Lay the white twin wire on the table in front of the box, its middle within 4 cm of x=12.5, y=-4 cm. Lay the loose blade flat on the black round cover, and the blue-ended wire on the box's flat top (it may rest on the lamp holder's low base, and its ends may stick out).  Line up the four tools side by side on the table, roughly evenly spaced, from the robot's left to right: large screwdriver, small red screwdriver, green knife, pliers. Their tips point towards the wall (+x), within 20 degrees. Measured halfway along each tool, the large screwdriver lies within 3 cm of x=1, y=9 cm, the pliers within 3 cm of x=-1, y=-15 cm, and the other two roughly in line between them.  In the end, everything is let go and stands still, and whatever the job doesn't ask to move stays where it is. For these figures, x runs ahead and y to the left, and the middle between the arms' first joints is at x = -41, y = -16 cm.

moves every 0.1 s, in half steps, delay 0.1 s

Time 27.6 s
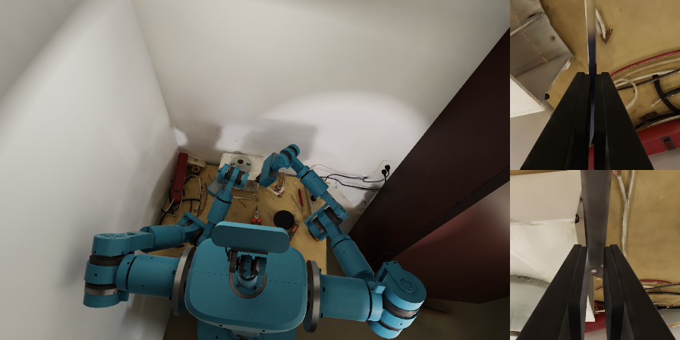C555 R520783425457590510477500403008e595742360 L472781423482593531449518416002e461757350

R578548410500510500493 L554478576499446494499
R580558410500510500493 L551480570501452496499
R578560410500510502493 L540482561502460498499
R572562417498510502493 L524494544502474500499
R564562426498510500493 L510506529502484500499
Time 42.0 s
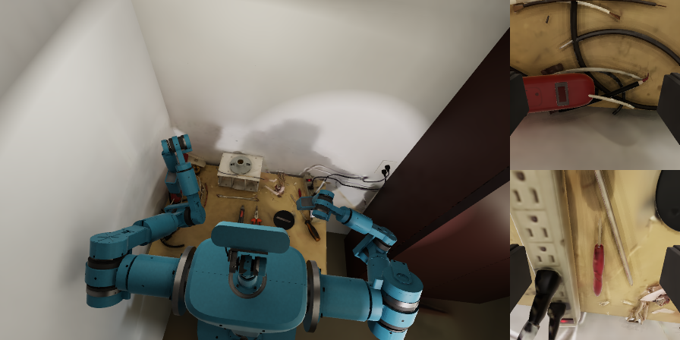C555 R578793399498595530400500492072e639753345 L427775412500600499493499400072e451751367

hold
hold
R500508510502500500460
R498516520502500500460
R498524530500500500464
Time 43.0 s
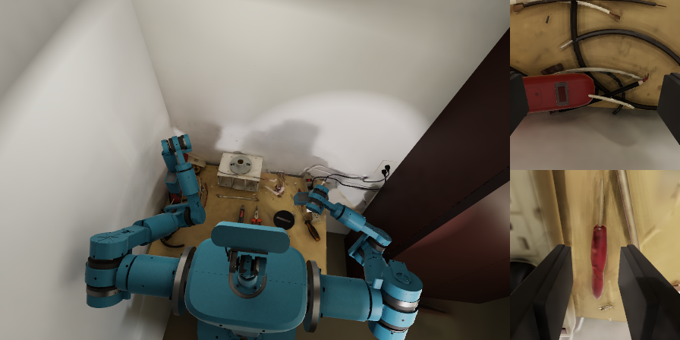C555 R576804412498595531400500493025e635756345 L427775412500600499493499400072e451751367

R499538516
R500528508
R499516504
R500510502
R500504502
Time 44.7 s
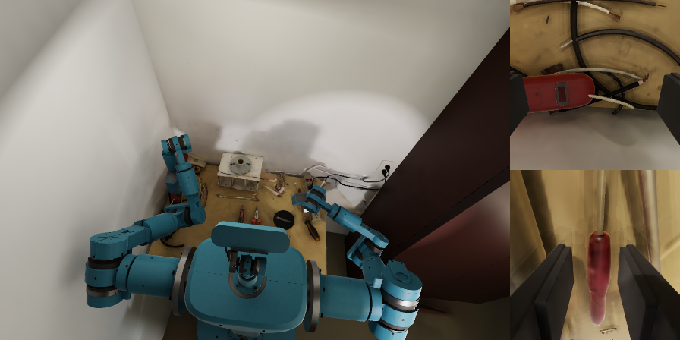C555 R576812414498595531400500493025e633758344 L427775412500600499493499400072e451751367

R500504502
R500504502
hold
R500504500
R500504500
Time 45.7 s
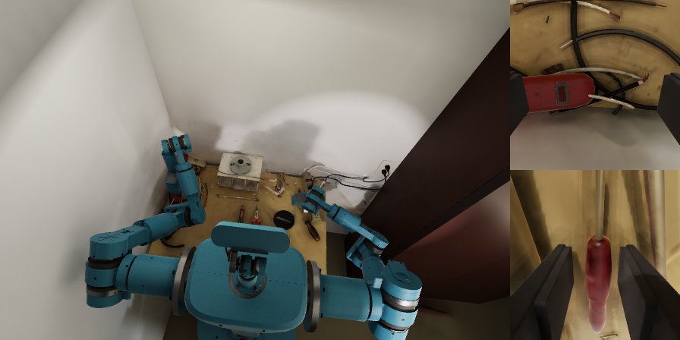C555 R576813415498595531400500494025e633758343 L427775412500600499493499400072e451751367

R500506500
hold
R500502502
R500504502
R500500500
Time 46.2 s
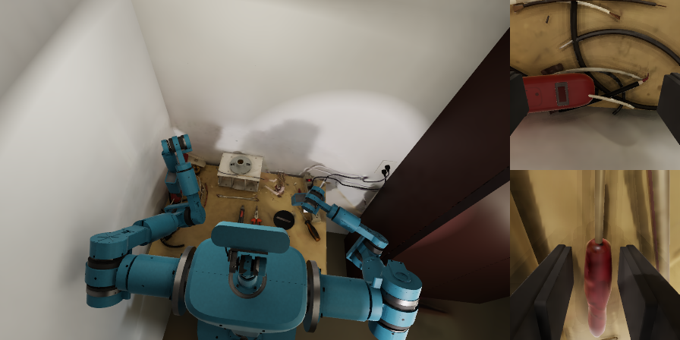C555 R576814415498595531400500494025e633758343 L427775412500600499493499400072e451751367

R500500500
R500500500
R500498498
R500496498
hold
R500500500500500500476
R500502500500500500476
R500502500500500500487
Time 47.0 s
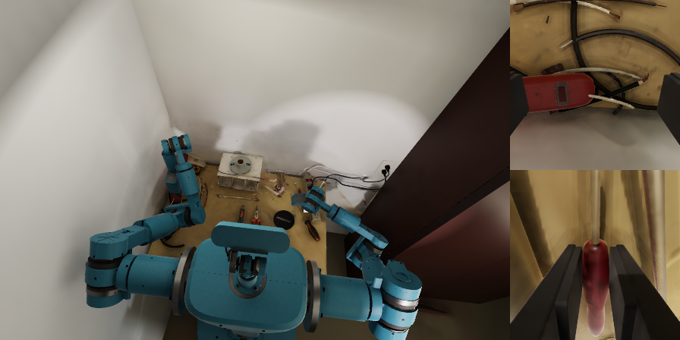C555 R576814415498595531400500493014e633758344 L427775412500600499493499400072e451751367

R500500500500500500487
R500500500500500500487
hold
R500486498
R500472498
R491456496498492500490
R483444494498484500490
R464454495496466497490
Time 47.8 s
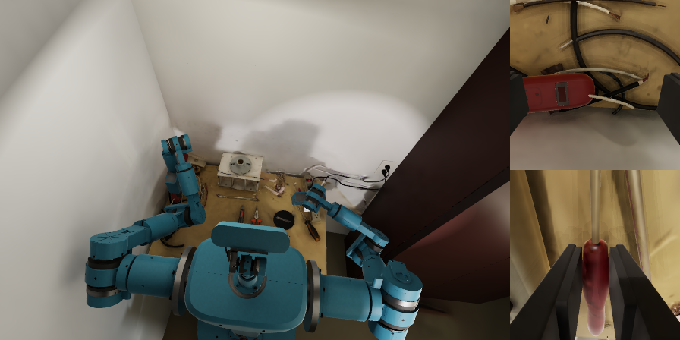C555 R575808413497596529401500489014e632756346 L427775412500600499493499400072e451751367

R450468494495452495490e472486525
R440476492495444497490e465490521
R429482489494438499490
R430486492496438499490
R430488492498436500490
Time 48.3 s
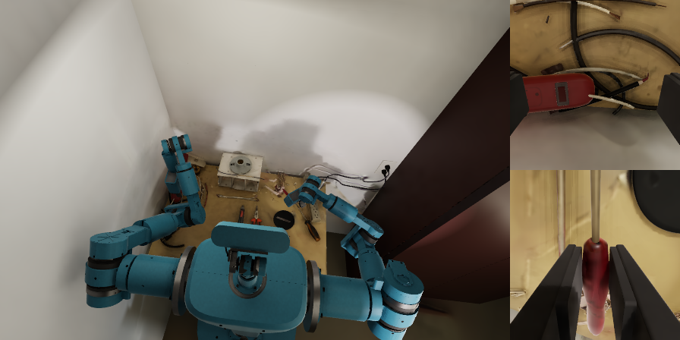C555 R558800411485597519422501437014e625751353 L427775412500600499493499400072e451751367

R430490492500436502490e456498513
R430492492501436504490e449506508
R427496487501438506490
R431496490503438507490
R430496492507436508490
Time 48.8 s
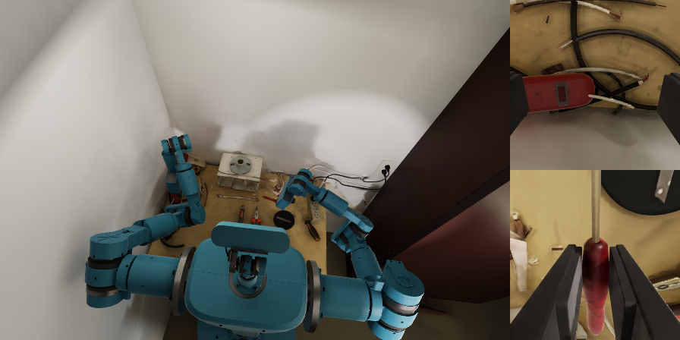C555 R539799408473596507473500404014e615748357 L427775412500600499493499400072e451751367

R430498492508438510490e448504504
R431498490508438512490e445512499
R428500485507438514490
R429502489511440515490
R430502492513440515490
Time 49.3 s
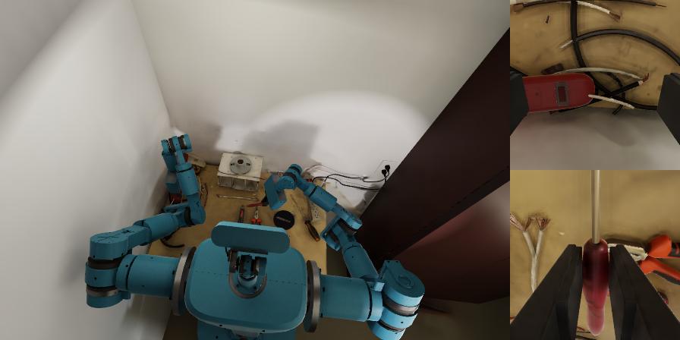C555 R521799405461592496533510406014e604747359 L427775412500600499493499400072e451751367

R431504490515440517490
R431504490517442518490e446498497
R431508488516444520490e442500494
R425506487518442522490
R427510487520444523490
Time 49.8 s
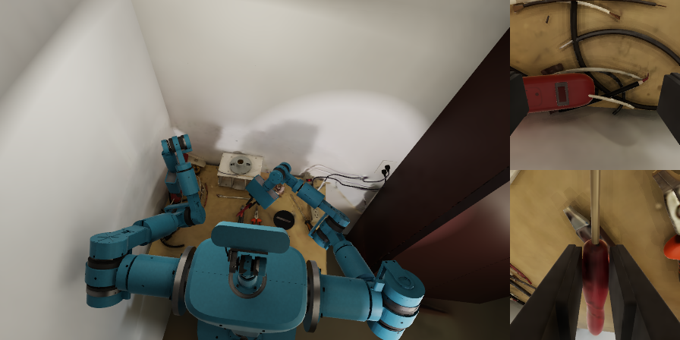C555 R502801402450585485574533442014e590744359 L427775412500600499493499400072e451751367

R427512487521446525490
R431516488520450523490
R433518488520454523490
R441524488515468517490
R450534486510478512490
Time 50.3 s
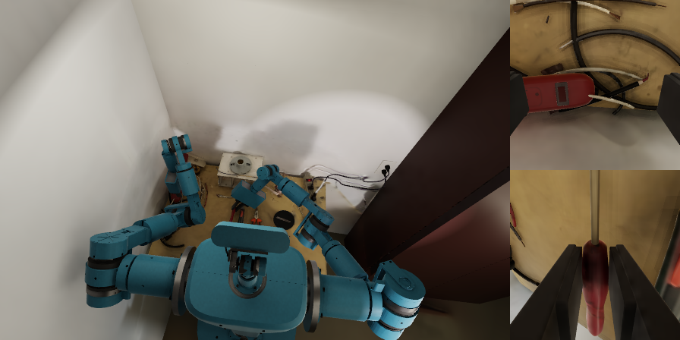C555 R484805399440576475580558485014e575738359 L427775412500600499493499400072e451751367

R474536497507488504490
R487534501
R496524501
R498514502
R499506504500498498514
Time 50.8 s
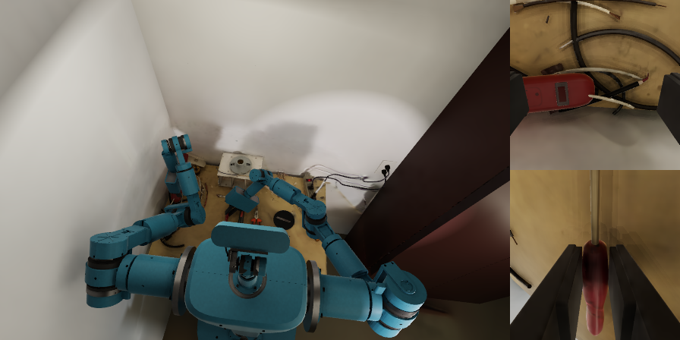C555 R479812397440576476579560490014e569729361 L427775412500600499493499400072e451751367

R501502504500498498510
R502502502498498500505
hold
Re504510499
Re506510499
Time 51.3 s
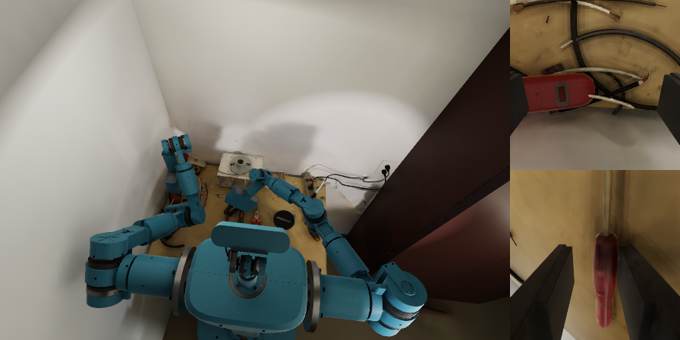C555 R479812397439576476579560490024e569726362 L427775412500600499493499400072e451751367

Re506510499
Re506510499
Re506510499
Re506510499
Re506510499
R509490504500500500500
R517480508
R532466511497508495500
R543454509493514492500
R551446502486524487540
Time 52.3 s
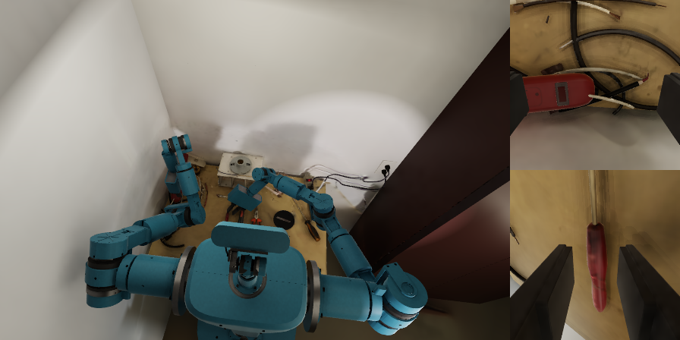C555 R485805399441578477581557485024e580724366 L427775412500600499493499400072e451751367

R552450495481536482540
R557452491480544479536
R564454489476550477520
R568460488478552477505
R570466488480554477500
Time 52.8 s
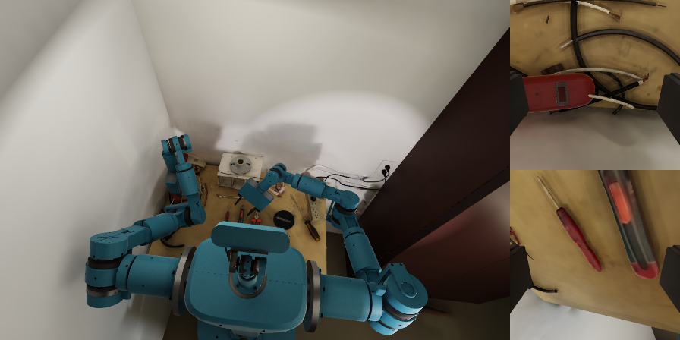C555 R500795396449584482576534444072e601725369 L427775412500600499493499400072e451751367

R578472488480554477500e565516491
R581478486482554480500e562522488
R583486485483556482500
R586488487486558481500
R592492489488560481500e550542474
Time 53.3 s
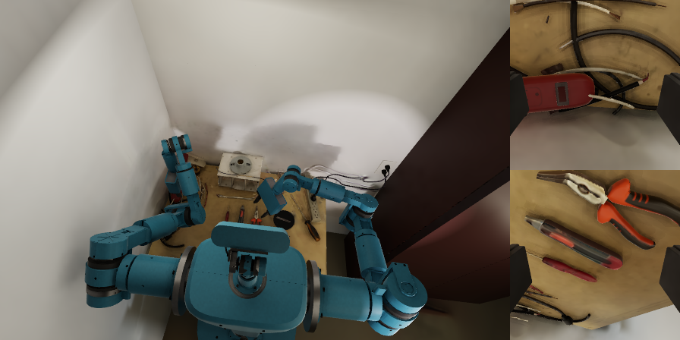C555 R523788392462592492533506406072e619729366 L427775412500600499493499400072e451751367

R594494489489558483500e542564464
R587500483488560487500
R589498486490560488500
R591498486490560488500e532552462
R590498488492562488500e519566457
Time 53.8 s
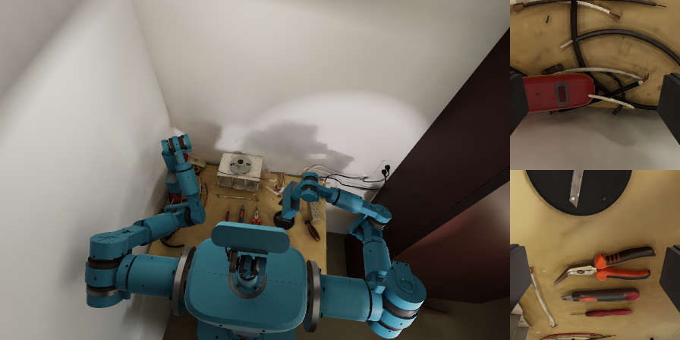C555 R546787389473596501482496402072e631736360 L427775412500600499493499400072e451751367

R581502482494562491500
R585500485498562491500
R585498485500562492500e521546459
R585498485500562492500e507554457
R566500485499554496500
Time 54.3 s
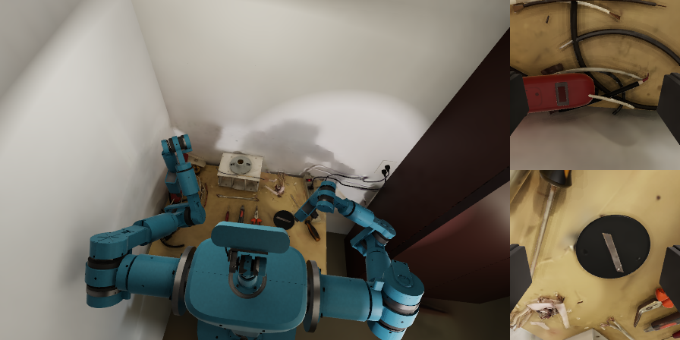C555 R569786386486598511429498430072e638749350 L427775412500600499493499400072e451751367

R558500487500546498500
R545498491502536498500
R534498493502526498500e494526478
R517500495500512498500e488522487
hold
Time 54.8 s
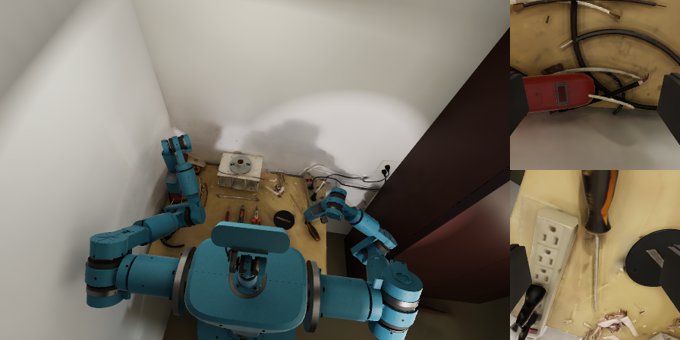C555 R582786383493599515409500459072e640755343 L427775412500600499493499400072e451751367

hold
hold
hold
R496512507500500500460
R493522515500500500460
R491534523500500500468
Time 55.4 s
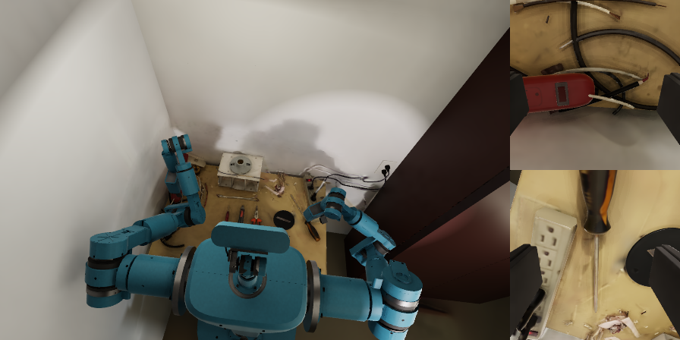C555 R581788385493599516409500459044e638757342 L427775412500600499493499400072e451751367

R488544528500500500484
R486548530500502500494e476524487
R486548530e472526488
R484548527
R486546528
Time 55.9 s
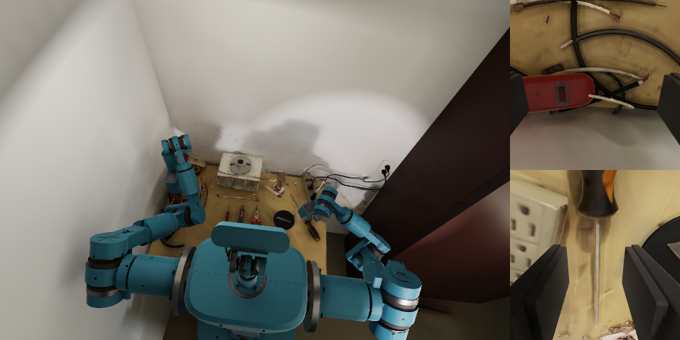C555 R578800393493598516408500460029e635761340 L427775412500600499493499400072e451751367

R489550522
R492554517
R497546505
R500534500e490520481
R500522500e491516486
